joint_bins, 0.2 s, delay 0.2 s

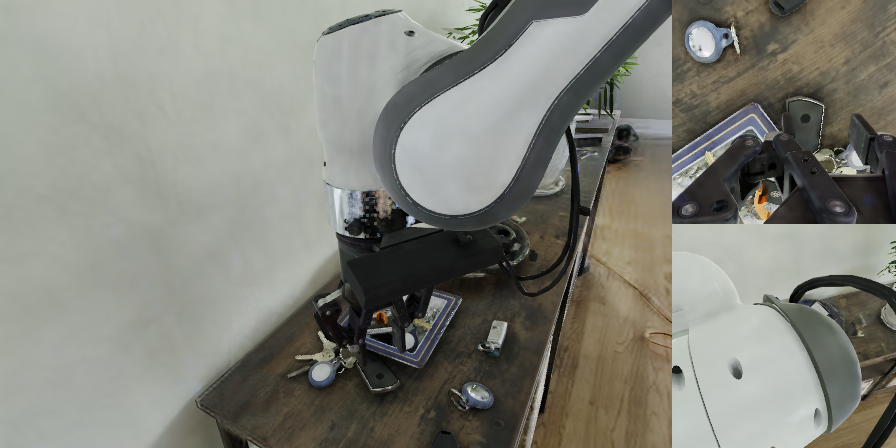R joints 4 25 6 -116 -6 141 46, 591 103 76, -1 -1 -100, 55 83 -1, 46. Camera 400 420 427, 54 -71 -45, -82 -57 -8

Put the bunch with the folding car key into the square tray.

128 132 128 128 127 132 129 131
